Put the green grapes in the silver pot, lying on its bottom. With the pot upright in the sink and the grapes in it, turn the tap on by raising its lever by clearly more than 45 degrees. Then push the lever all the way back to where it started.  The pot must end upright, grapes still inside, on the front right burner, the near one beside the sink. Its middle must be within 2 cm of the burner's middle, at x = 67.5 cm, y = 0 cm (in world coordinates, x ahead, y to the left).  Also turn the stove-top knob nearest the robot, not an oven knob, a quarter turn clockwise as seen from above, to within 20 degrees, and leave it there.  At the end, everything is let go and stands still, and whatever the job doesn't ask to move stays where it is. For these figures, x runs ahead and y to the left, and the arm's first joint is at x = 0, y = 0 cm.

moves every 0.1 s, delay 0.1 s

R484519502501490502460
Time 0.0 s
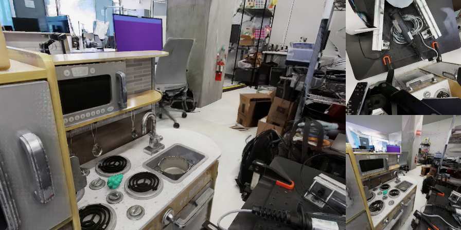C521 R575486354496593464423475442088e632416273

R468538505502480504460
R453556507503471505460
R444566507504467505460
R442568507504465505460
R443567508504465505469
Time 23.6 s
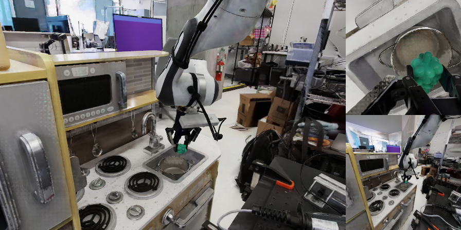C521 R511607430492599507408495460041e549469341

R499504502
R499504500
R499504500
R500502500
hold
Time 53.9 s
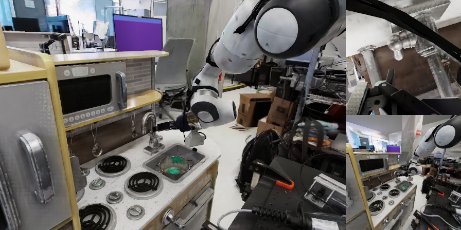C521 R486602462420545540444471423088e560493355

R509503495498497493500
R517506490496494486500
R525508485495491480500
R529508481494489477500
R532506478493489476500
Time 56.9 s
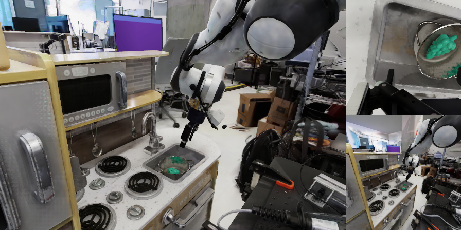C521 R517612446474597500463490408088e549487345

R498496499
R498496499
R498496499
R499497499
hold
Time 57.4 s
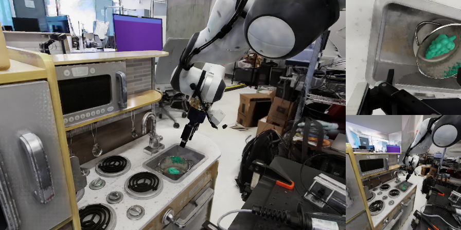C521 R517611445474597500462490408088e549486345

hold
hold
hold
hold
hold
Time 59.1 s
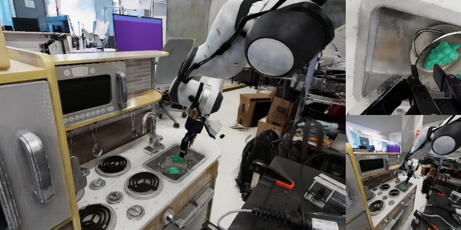C521 R515622443474597497463487408028e550494347

R492520511
R493519511
R494519511e512522509
R494520510e513522509
R494520510
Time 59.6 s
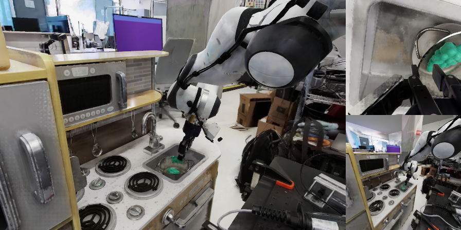C521 R513626443474597498463488408027e551499348

R495518510
R497516510
R497514509
R498512508
R498511508
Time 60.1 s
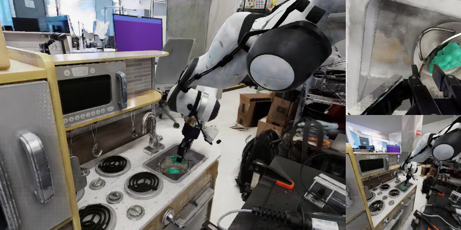C521 R512628444474596498463488408027e553501349

R498510507
R499510507
R498510506
R497507505
R496503504
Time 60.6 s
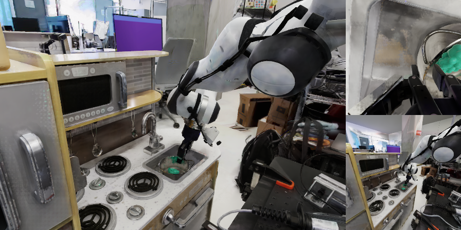C521 R513631445474597499462489408027e554503349

R497499503
R498497502
R500497501
R501498499
R502499498
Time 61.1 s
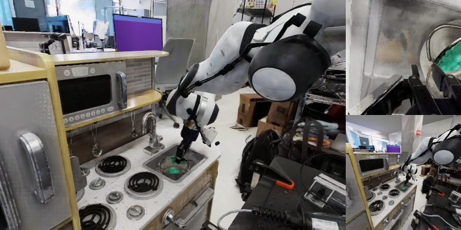C521 R511631446474596500462490408027e555506350

R502499498
R502499498
R502499498
R502499498
R502499498
R502499498
R502499498
R501499498
R501498498
R500498498
R500498499
R499498499
R499498499
R499499498
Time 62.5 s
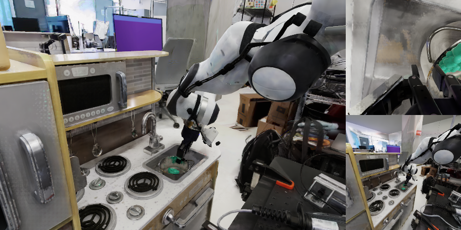C521 R512631446474597500462490408027e555505350

hold
hold
hold
hold
hold
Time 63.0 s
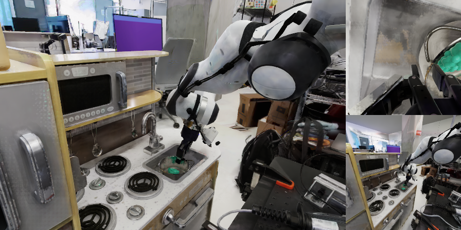C521 R512631446474597500462490408027e554505350

hold
R500500500500500501472
R500500500500500501472
R500500500500500501476
R499499500500499501485
R499499500500499501494
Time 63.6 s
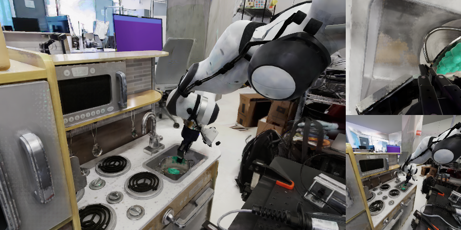C521 R512631446474597500462490408006e554505350

R499500500500500501494
R499500500499500501494
hold
hold
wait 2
R500485501
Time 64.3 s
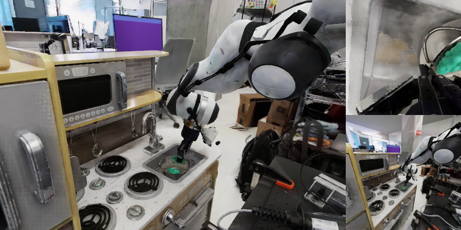C521 R512631446474597499463489408006e554504350

R500469501
R500455501
R500444500
R500440496
R500440493
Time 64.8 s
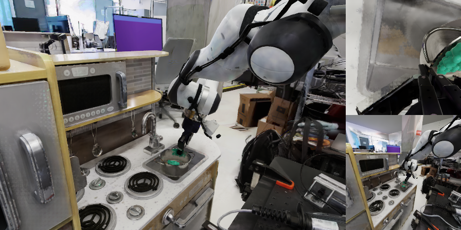C521 R511620447472596499463488408006e553496349

R493448479
R486455468501502497494
R480471458501502496494
R477483454501503496494
R479492459502504496494
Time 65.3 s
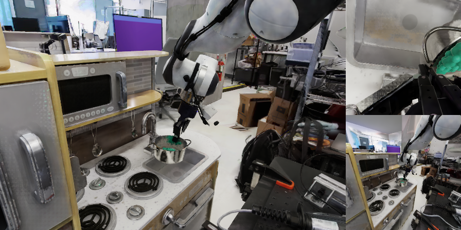C521 R505604440470595497464486408006e548481343

R480496463503505496494
R479496466504506497494
R478495469504507498494
R477493471504507499494
R478493474504507500494
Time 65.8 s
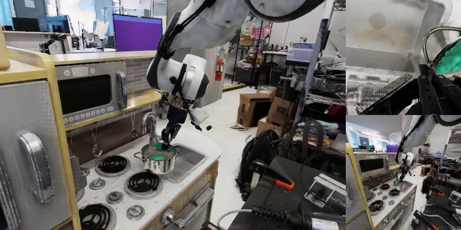C521 R495604424474596496463486408006e541475333

R481492479503506500494
R484493484503506500494
R488493490504506500494
R491496495504506500494
R493499498504505500494
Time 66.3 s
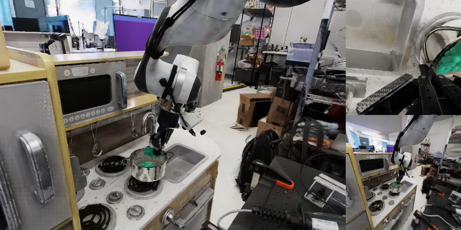C521 R488604414474596497461486409006e538472327

R494501500504505500494
R494502502504505501494
R494503503504505501494
R494503503504505500494
R494503504505504500494
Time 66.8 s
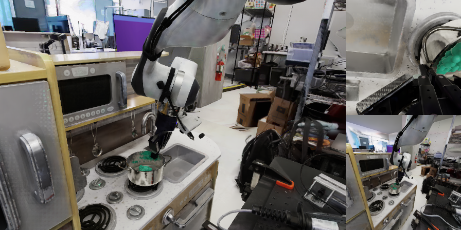C521 R487605411473596496460485410006e537472326

R495502506505504500494
R496501508505504500494
R497500509505504499494
R498500510505504499494
R498500510505504499494
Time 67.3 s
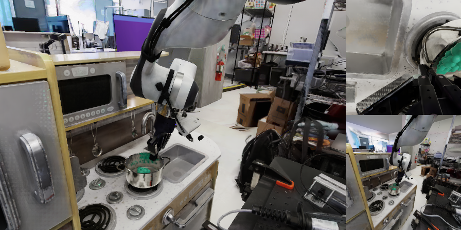C521 R486606410473596496460485410006e537472325

R498500510505504499494
R498500508504503499494
R499501505503502499494
R500502504
R501501503
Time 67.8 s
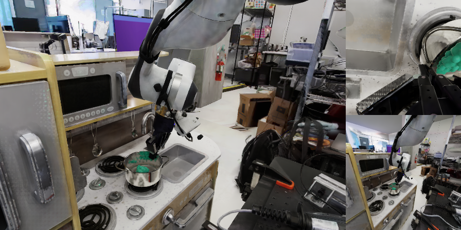C521 R485606411473596501457489411006e537473324

R501501503
R500500502
R499499502
R498499501
R498500500
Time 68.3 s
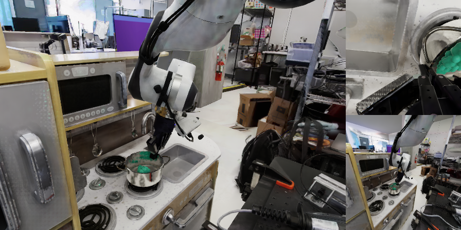C521 R486606412474597502456490411006e536473324

R497500500
R498500500
R498500499
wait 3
R500504499
R500506499
R499507499
